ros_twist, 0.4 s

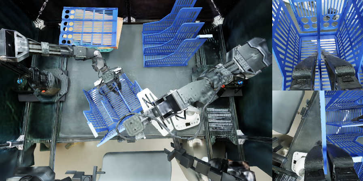R -207 -59 314, -12 32 -94, 86 50 5, 2. L -78 54 132, -68 -42 -61, -52 86 -1, 3. Camera -231 -23 862, 22 -1 -98, -3 -100 1

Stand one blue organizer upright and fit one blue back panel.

right_twist: {linear: {x: 0.014, y: 0.003, z: -0.008}, angular: {x: -0.06, y: -0.05, z: -0.06}}
right_gripper: {position: 0.000}
left_twist: {linear: {x: 0.000, y: 0.000, z: 0.000}, angular: {x: 0.00, y: 0.00, z: 0.00}}
left_gripper: {position: 0.000}
